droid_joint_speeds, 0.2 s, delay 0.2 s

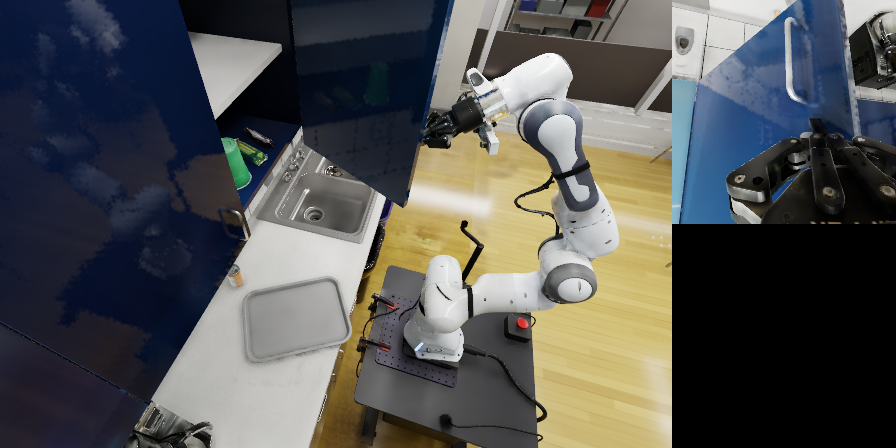R joints 5 -69 -22 -110 5 92 -33, 191 -146 766, 78 26 -57, -32 95 -1, 0. Camera 163 588 1287, 20 -61 -76, -95 -30 0

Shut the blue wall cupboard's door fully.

[-0.15, 0.19, 0.45, -0.19, 0.08, 0.45, 0.41, 1.00]
